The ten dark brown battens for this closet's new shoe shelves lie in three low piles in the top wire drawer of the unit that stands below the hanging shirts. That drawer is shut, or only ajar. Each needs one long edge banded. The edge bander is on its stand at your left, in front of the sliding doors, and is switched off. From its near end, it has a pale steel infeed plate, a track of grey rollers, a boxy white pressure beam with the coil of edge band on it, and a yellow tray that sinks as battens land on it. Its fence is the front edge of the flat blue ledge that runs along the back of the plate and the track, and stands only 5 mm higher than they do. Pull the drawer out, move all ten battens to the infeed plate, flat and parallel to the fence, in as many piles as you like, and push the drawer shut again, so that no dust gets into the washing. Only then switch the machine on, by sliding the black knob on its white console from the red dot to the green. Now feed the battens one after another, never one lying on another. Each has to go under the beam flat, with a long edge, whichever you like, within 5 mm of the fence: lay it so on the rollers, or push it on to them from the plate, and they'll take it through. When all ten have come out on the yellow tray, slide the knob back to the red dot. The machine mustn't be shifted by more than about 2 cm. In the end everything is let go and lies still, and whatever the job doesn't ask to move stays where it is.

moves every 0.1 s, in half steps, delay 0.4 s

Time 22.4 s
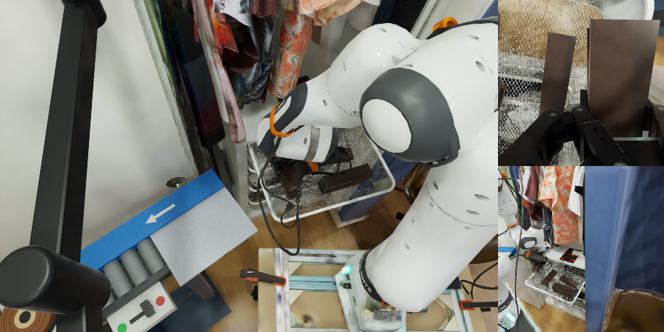C563 R530735367485598490415482451046e562574317

R494486497503492500490
R487470493503482500490
R474444487506470500490
R465420479504460501490
R459402468503454503490
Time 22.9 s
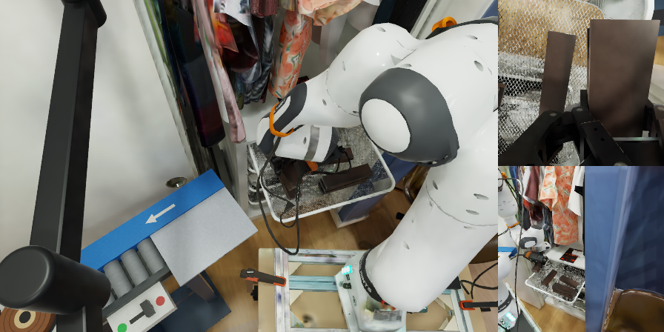C563 R530735367485598490415482450046e562574317

R460392461503450503490
R464388456503450503490
R468390455504448501490
R473394453504448501490
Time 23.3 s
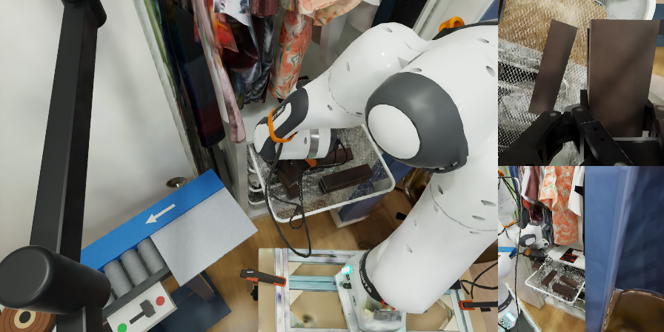C563 R525729367489599491426486434046e565572312

R473396453504448501490
R470400450504446501490
R467404450504442501490
R464414451503442500490
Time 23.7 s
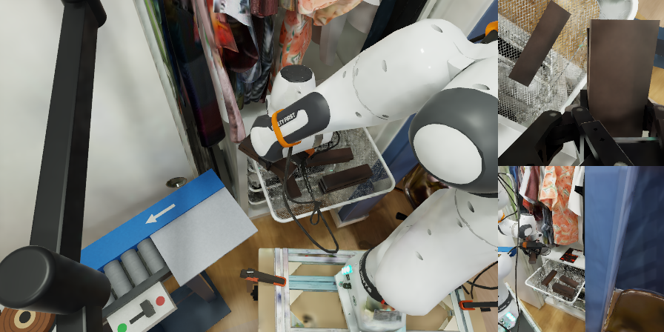C563 R518715364491599492445488417046e573568303

R463422452503442500490
R460434449504442498490
R458440445504440498490
R454450438504440498490
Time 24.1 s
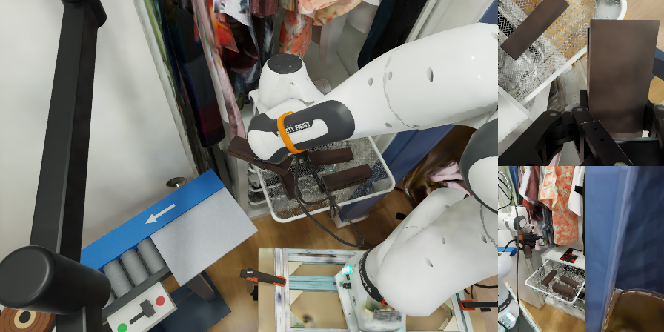C563 R513703359493600493465491407046e580565296

R451456433504440498490
R449466429504440498490
R450472427506440497490
R450478427506440497490
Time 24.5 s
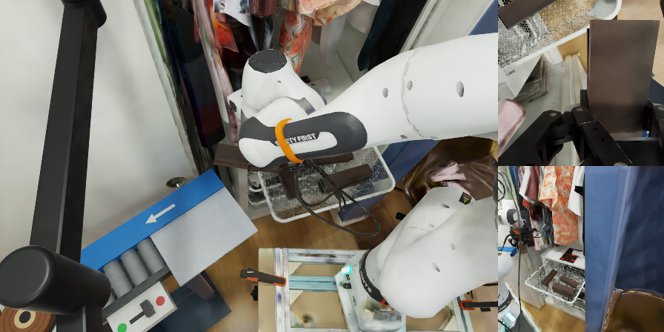C563 R505694352495600494494494400046e584565290

R450480427504442496490
R468482449503456497490
R471484454503460497490
R474488463501464496490
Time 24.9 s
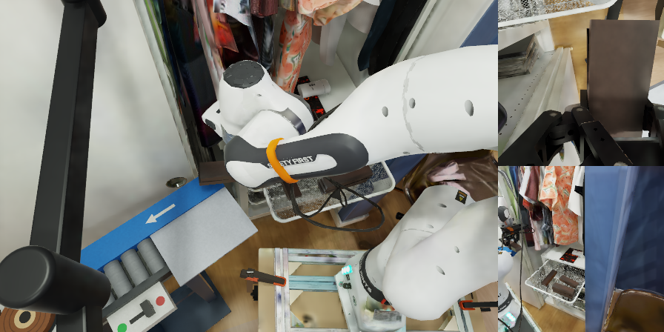C563 R497691342497600496517497402046e585565289

R474488463501464496490
R477490468501470496490
R479492473501474496490
R483494477501476496490
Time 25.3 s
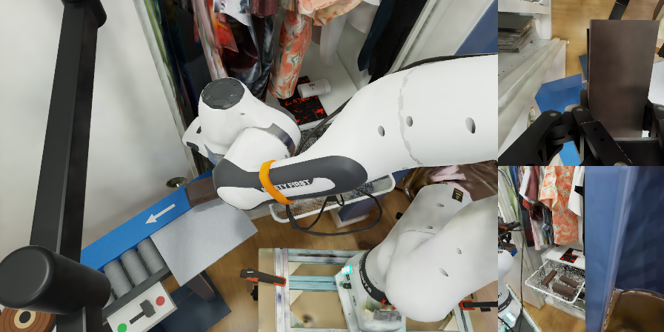C563 R490690333498600499539500408046e584565288

R486494479501478496490
R488494481498480496490
R489494482498480496490
R488492484498480496490
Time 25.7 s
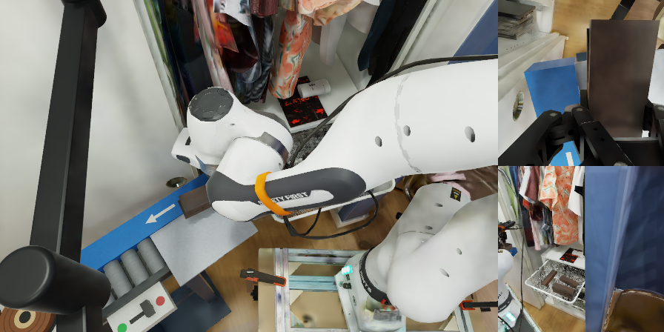C563 R486689329498600500547501412046e583565287

R488492484500480497490
R491494486500484497490
R495494490500488497490
R498494493498490496490
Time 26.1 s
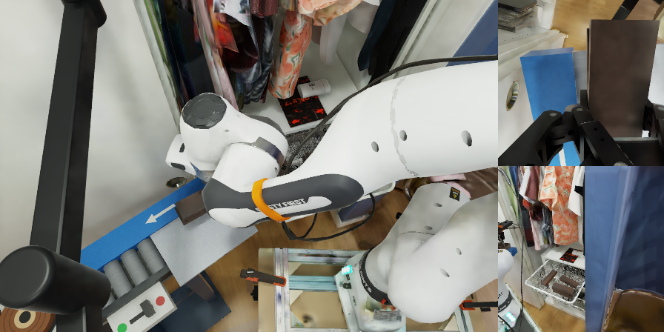C563 R484689326498600500554501416046e582565287

R498494496498490496490
R500494497498490496490
R501496496498492496490
R500496497500494497490
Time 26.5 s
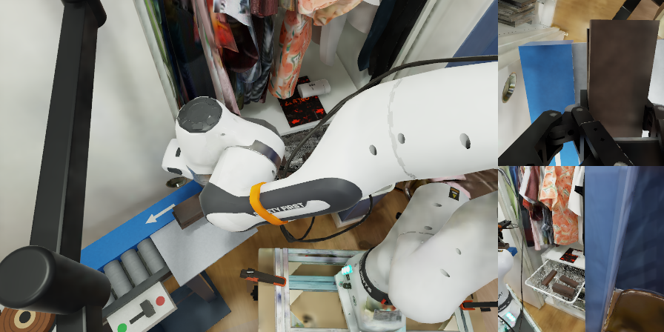C563 R483689325498600501556502417046e582565287

hold
hold
R503500503
R503500503
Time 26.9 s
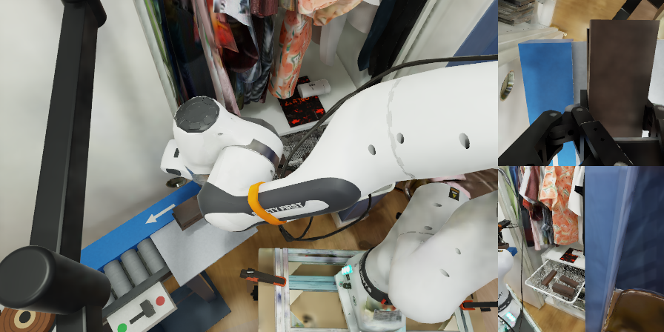C563 R483688325499600500558501419046e581565287

hold
hold
hold
hold
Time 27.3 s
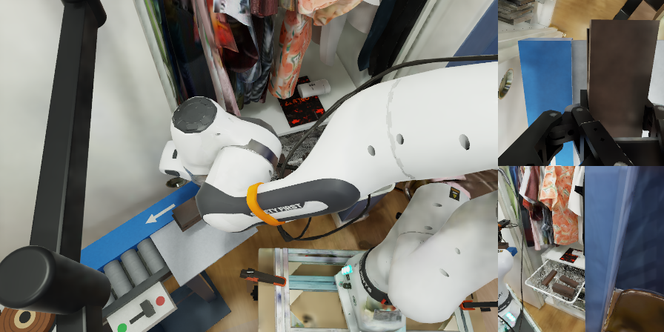C563 R483688325500600501560500420046e581565287

R488512489
R476524478
R465536470
R455544466
R454550471500502503490
R457556476
R465566484502504504490
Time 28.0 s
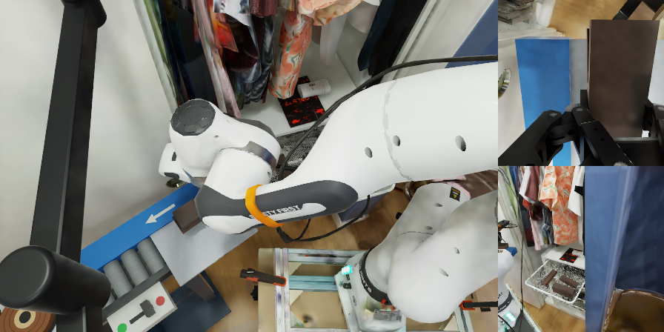C563 R483689323501600500561500421046e580565288

R474576493502506504490
R481558497502506504490
R486538498502506504490
R489516498502506504490
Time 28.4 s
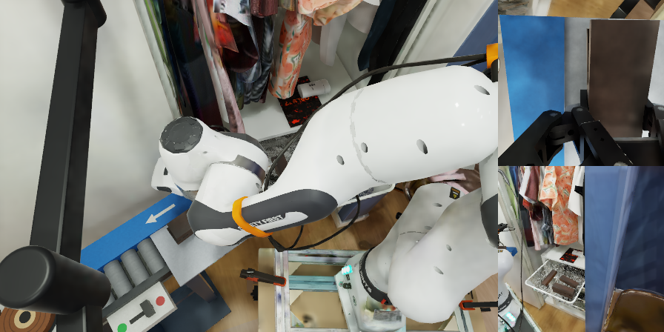C563 R478696319502600500562499422046e573566290

R489504500503506506490
R489500500503506506490
R492500500503506506490
R494502500503504503522
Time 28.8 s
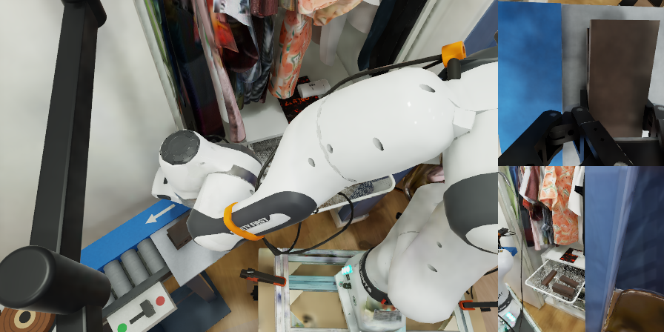C563 R477704318502600499562498422046e567567293

R499502499503502503522
R500502497501500501522
R504504498500500500515
R507504498500500500506
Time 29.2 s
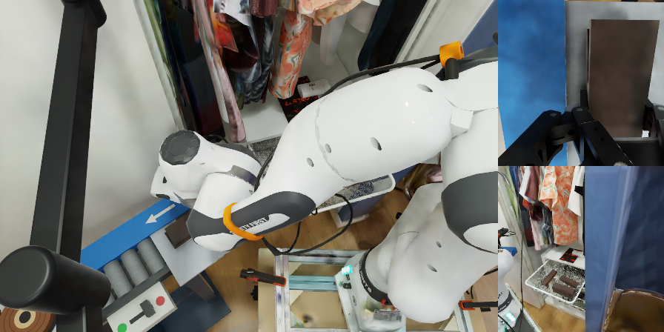C563 R476704318501600500560499420046e566567293

R507504501
R507504501
R504502501
hold
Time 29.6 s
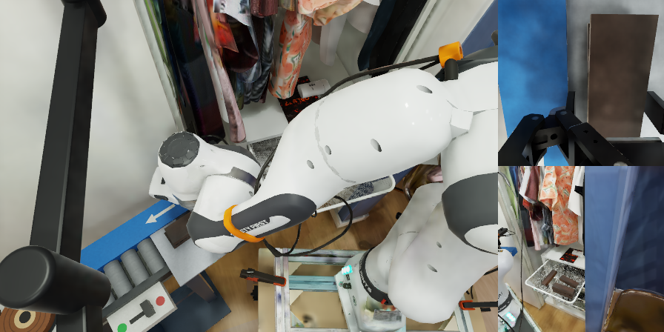C563 R475704318500600500560500420068e566567293

hold
hold
hold
hold
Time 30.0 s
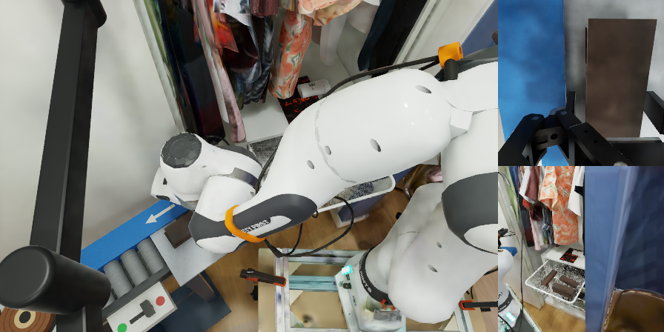C563 R475704318500600500560500420068e567567293

hold
R500480500
R500460500
R501442499
R504430498
R507400495
R505376494
R504400493
R504432490496498496500
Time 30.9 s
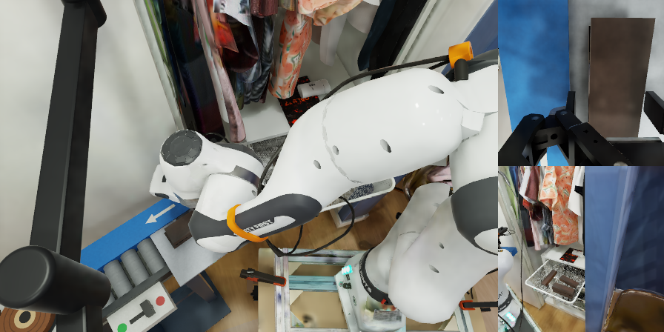C563 R475700319498600502560502420068e570566291

R505470488493498496500
R504492487493498493500
R502500489491498495500
R501498487493498496500
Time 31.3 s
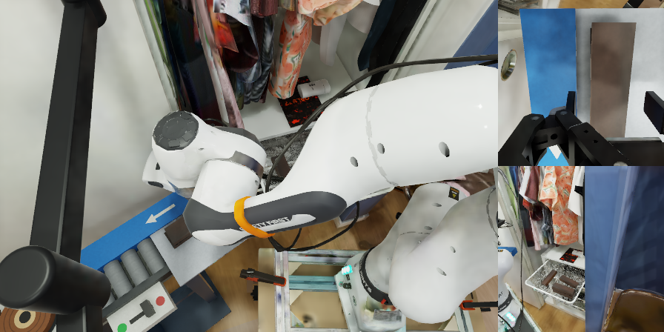C563 R475687320498600503559504420068e577565288

R497498492494498497500
R496498496
R494498497
R496500499
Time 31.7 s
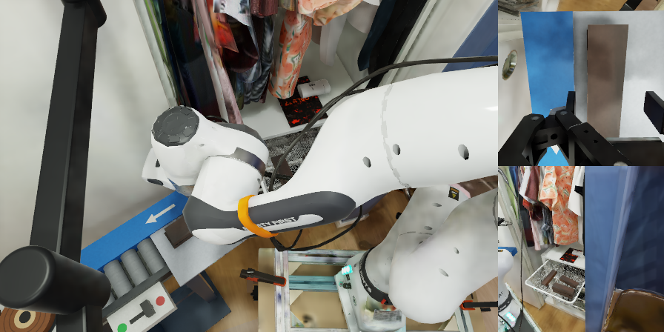C563 R476685319499600502559502419068e579565287

hold
hold
hold
hold
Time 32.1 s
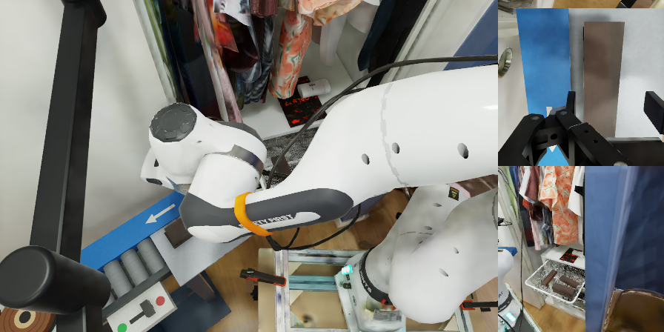C563 R476684318499600500560501420068e579565287

hold
hold
hold
hold
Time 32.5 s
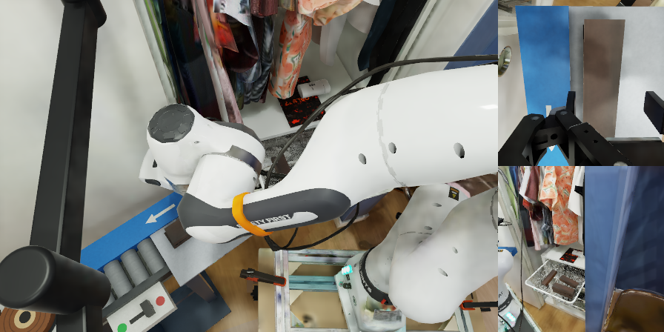C563 R475684318500600500560500420068e578565287

hold
R518500519
R536502538501502499500
R553502557
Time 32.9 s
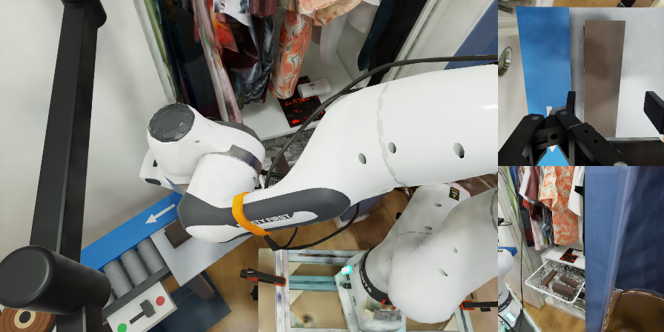C563 R476684318500600500560500420068e579565287

R569504569501504499500
R579504573
R584502572503504500500
R585502570504504498500
R584502569504504498500
R585504567
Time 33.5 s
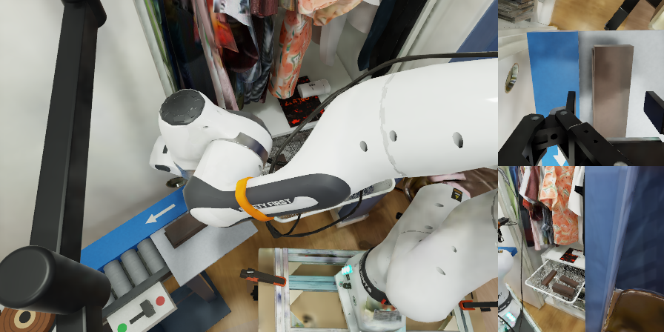C563 R480685326501600500558499419068e580565287

R585506567504504498500
R585508567
R586514563504504498500
R587518559
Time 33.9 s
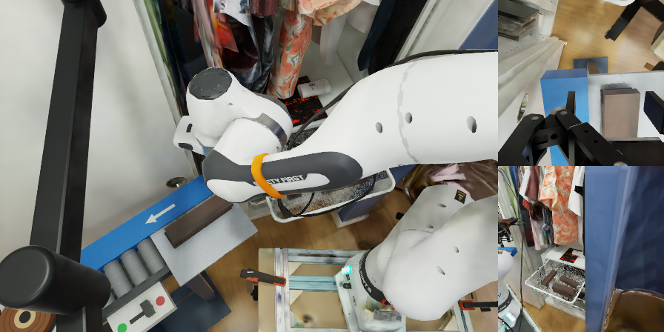C563 R492686339501600499555499417068e584565287

R586524554506502500500
R586532549506502500500
R582540543507502501500
R581546539507502501500
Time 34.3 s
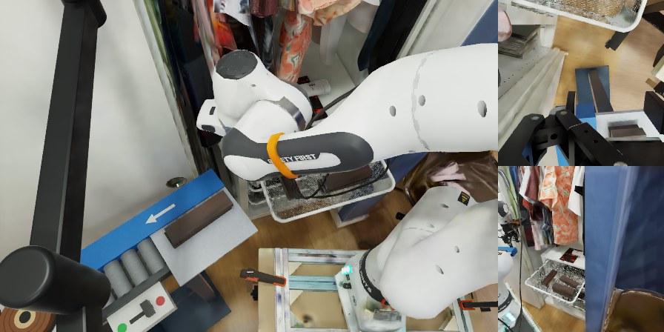C563 R503687349503600499552497415068e586565287

R582552532506502503500
R582556526506502503500
R580560525506502503500
R580564522506502503500
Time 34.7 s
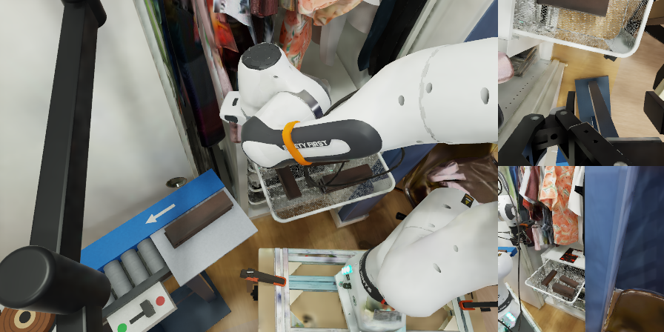C563 R514691356505600499550497413068e587565288

R579566521507502501500
R576568521507502501500
R574568520506502500500
R574568520
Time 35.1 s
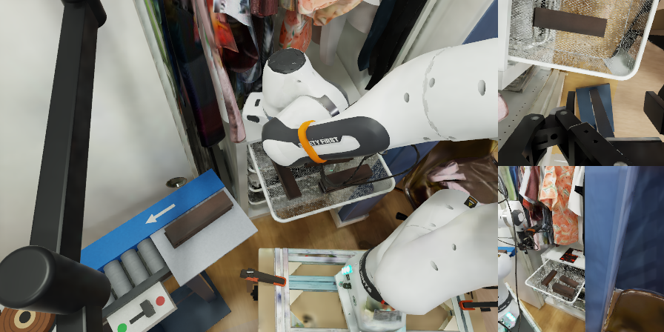C563 R527699361505600499547497412068e588565289

R576568521504502501500
R576568521
R576570521504502501500
R574568520
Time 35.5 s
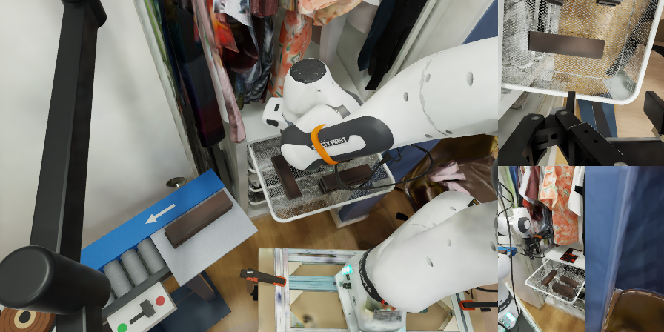C563 R538708364506600501544498410068e586565292

R574568520503502500500
R574568520
R574568520506502500500
R574568520
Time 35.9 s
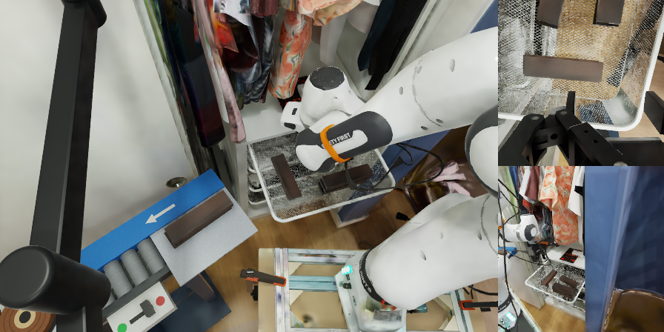C563 R549716368506600501542498409068e584566298

R576570518504502498500
R574568517
R573568518503502500500
R572570523504502501500
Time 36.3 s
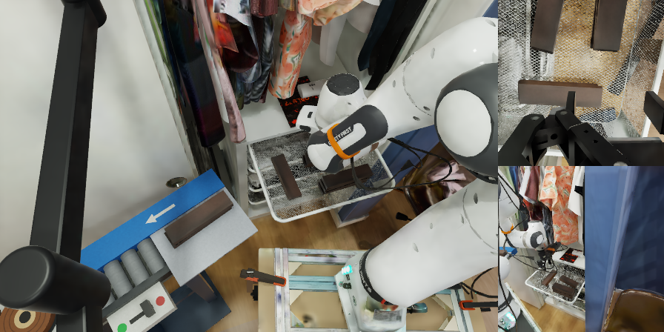C563 R561726372507600501539498408068e580568308

R570570524504504501500
R565574521503504503500
R562576519503504506500
R553574516502504507500
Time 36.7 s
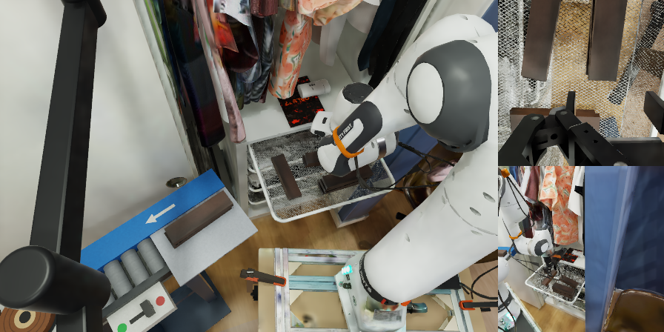C563 R573735374507600501537498407068e577572319

R540560512502502507500
R532550513502502507500
R522542512503500506500
R516536512503500506500
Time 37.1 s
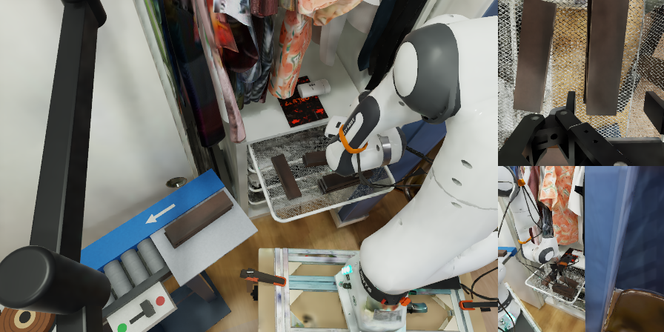C563 R583743375506600500534498406068e579577329

R513530509504500504500
R510526507504498504500
R507522507504498504500
R506520505504498504500
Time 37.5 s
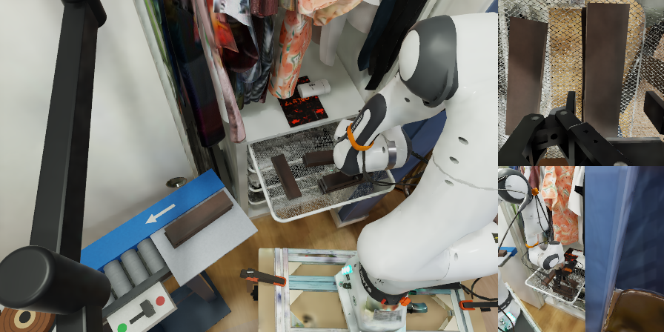C563 R589750376503600499532498405068e585583338

R507518507504498504500
R509518505504498504500
R506514505506496503500
R502510504506496503500
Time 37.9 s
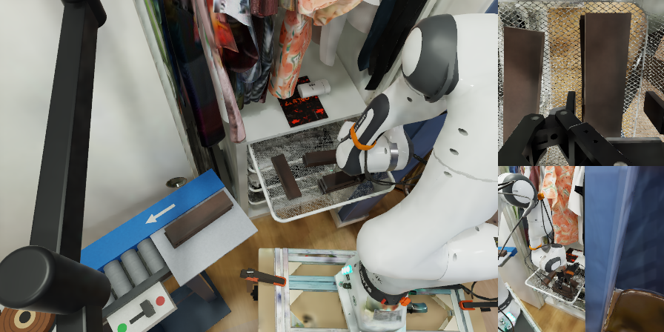C563 R592754377502600498530498405068e588586341

R496506504504496501500
R494504503504496501500
R494502503504496501500
R493500502504496501500
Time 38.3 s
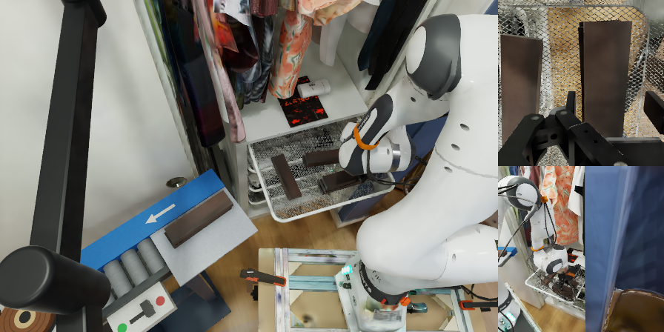C563 R593756377501600498529498404068e590588343

R494500500
hold
hold
R501500496
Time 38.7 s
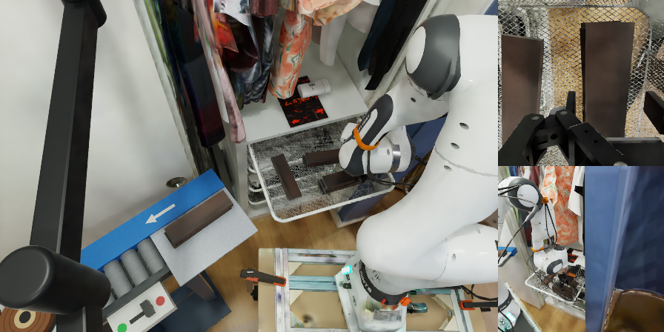C563 R593757378500600499530499405068e591589344

R501498496
R501498496
R501498496
hold
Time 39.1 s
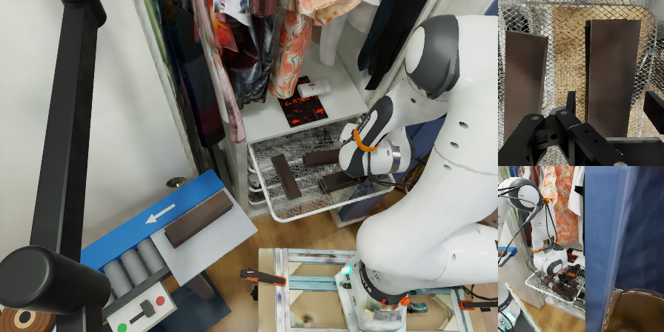C563 R593757378500600500532500405068e591589344

hold
hold
hold
hold
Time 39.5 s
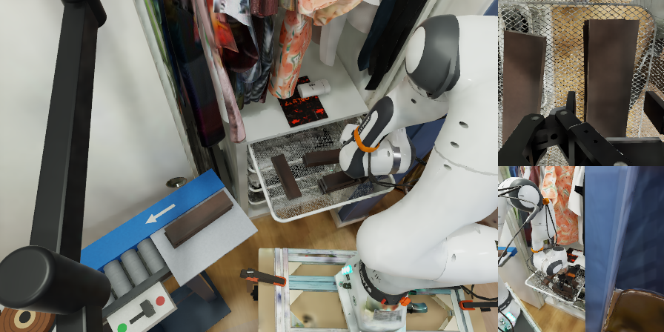C563 R593757378500600500532500405068e591589344

R501512501
R501528501
R500544500
R500558500
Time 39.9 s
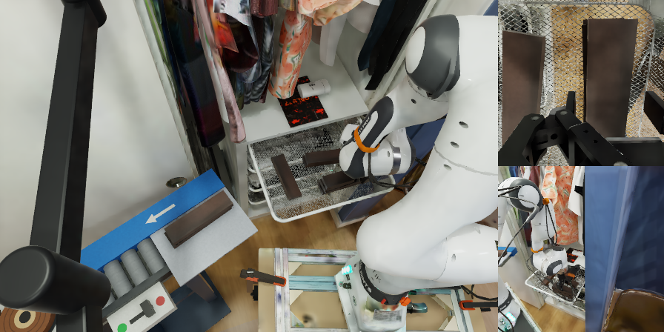C563 R593757378500600500531500405068e591589344

R499566504
R499570510
R501556514
R501540514
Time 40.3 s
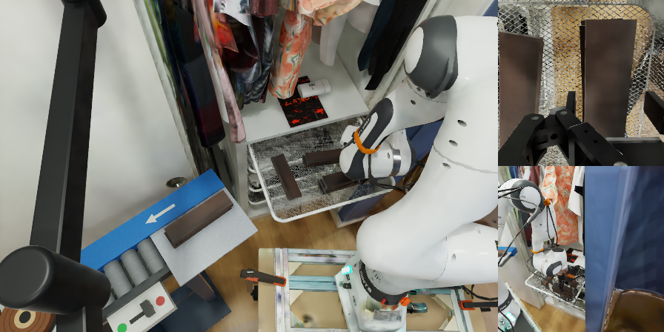C563 R593759377500600500530501405068e591591346

R501526514
R501516514
R499512513
R499510513
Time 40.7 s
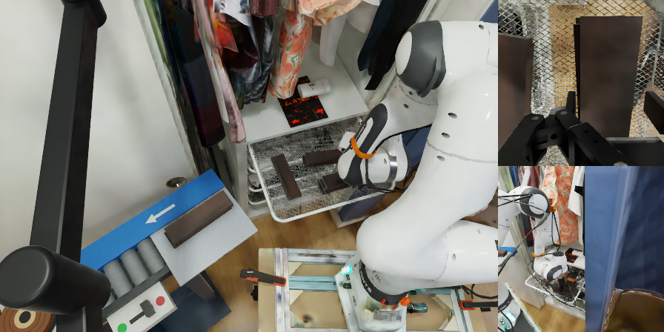C563 R593767376499600500530500405068e591597351

R499510510501500499460
R499508504500500500460
R500506503500500500460
R500504500500500500460
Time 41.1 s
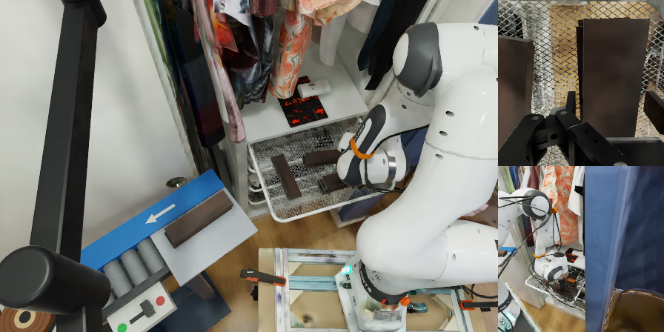C563 R593768377499600500531500405068e591599352

R501500499500502500460
R501500499500502500460
R501500499500500500460
hold
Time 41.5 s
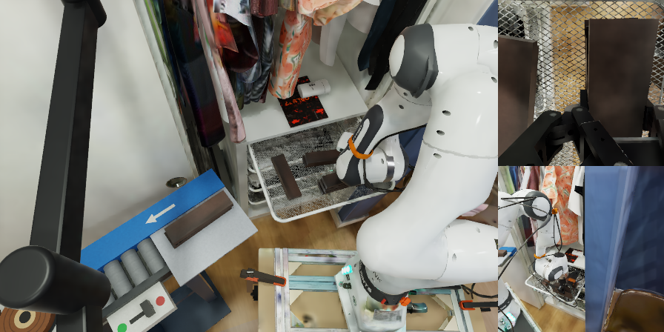C563 R593769378500600500531501405046e590600353

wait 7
R501486499
R501470499
R497446497
R496420496
R490394491497500497490
R484374482496500496490
R476354470490498488490
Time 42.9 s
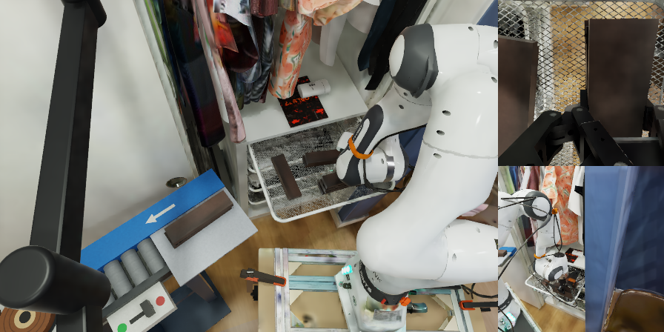C563 R593768378500600501531501405046e590598352

R470342456486496479490
R465348449483496477490
R458358448485498478490
R466398455488500486490
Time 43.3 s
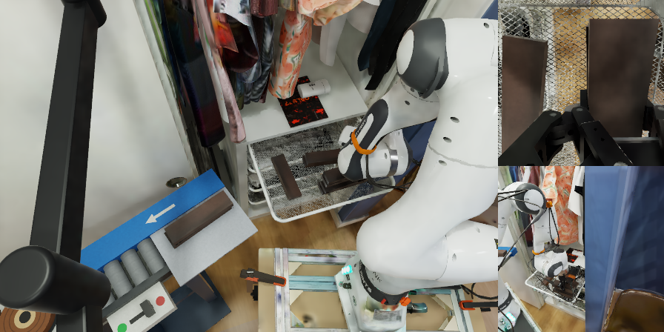C563 R593759379501600501530500405046e588591346

R483434462493500493490
R497462470
R505478477
R502484480
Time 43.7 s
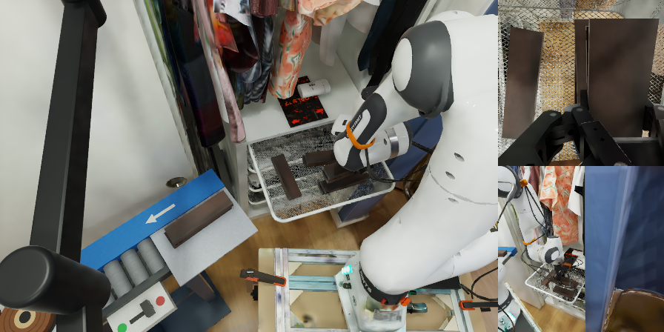C563 R589742376514599494532490406046e579577329

R499484483
R495484487
R495484493
R496488496
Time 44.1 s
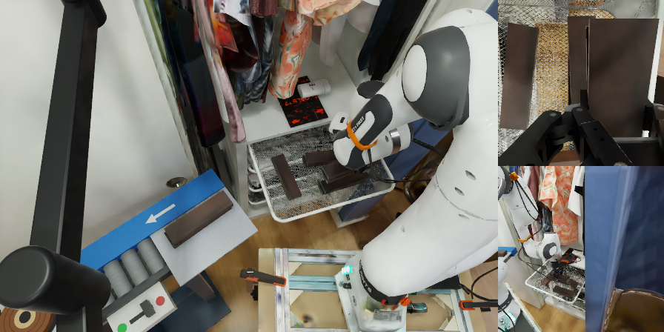C563 R589737373515598492532488406046e579573322

R497494497
hold
hold
R501504501
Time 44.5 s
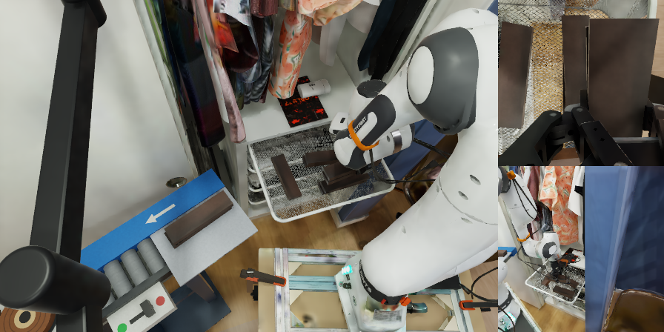C563 R588735372516598491532487406046e580572320

R502504504
R502504504
R502504504
R502504504
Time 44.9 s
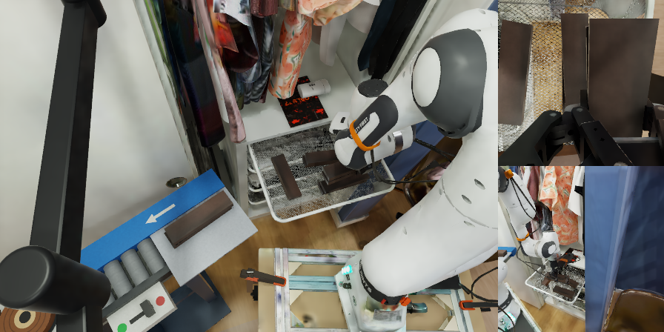C563 R588735371515598491532487406046e580572319

R502504504
R502504504
R482492499
R459478495501498501490
R436464490501496501490
R420450486503494503490
R413440480502494504490
R411436475503494506490
R412434471502494507490
R414434470502496507490
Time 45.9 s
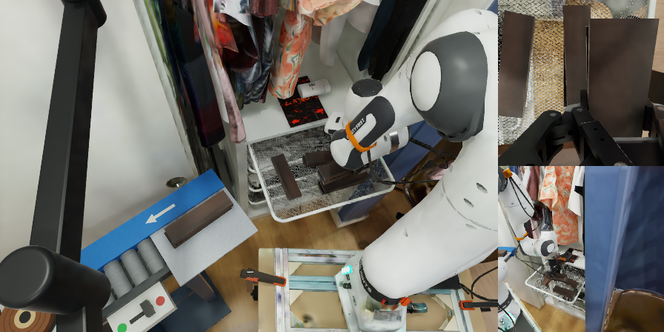C563 R581733371516598492533487407046e580571316

R414436467502496507490
R414438467502496507490
R414440467502496507490
R414440467500496508490
